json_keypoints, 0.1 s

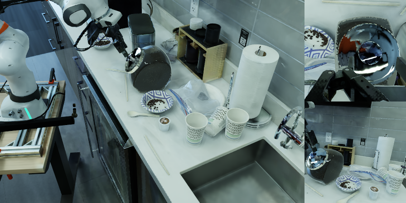R 462 104 203, 45 4 -89, -9 100 1, 70. Camera 506 -1091 921, 5 76 -65, 100 -6 0
{"arm": {"points": [408.0, 98.5, 310.3, 465.6, 59.2, 202.8, 457.9, 148.6, 203.4]}}

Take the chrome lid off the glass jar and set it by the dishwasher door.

{"arm": {"points": [410.8, 92.8, 291.0, 469.8, 54.5, 184.0, 459.8, 143.5, 184.1]}}
